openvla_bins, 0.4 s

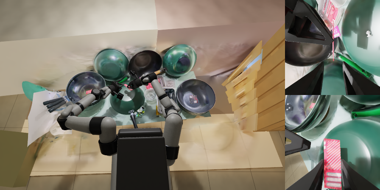R -108 -70 1307, -77 26 59, 51 -30 80, 28. L -169 -68 1278, 60 -23 76, -42 72 55, 32. Camera 1313, 1 -46 -89

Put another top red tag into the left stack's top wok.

120 130 124 126 123 125 63 136 125 138 128 128 128 91
